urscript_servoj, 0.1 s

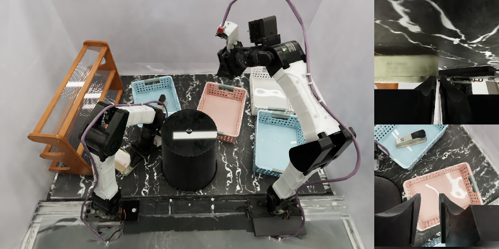R joints 20 94 114 -56 -23 -23, 375 -105 365, 56 62 -55, 79 -61 12, 27. L joints -28 111 65 -70 -8 12, 182 239 37, -32 32 -89, -66 -75 -3, 2. Camera -199 21 864, 57 0 -82, -2 -100 -1
servoj([0.3449, 1.6408, 1.9961, -0.9741, -0.4003, -0.4027]) # right
rq_move(179) # right
servoj([-0.4959, 1.9362, 1.1383, -1.2224, -0.1339, 0.2140]) # left
rq_move(248) # left

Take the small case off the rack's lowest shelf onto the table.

rq_move(181) # right
servoj([-0.4913, 1.9295, 1.1207, -1.1708, -0.0845, 0.2132]) # left
rq_move(182) # left
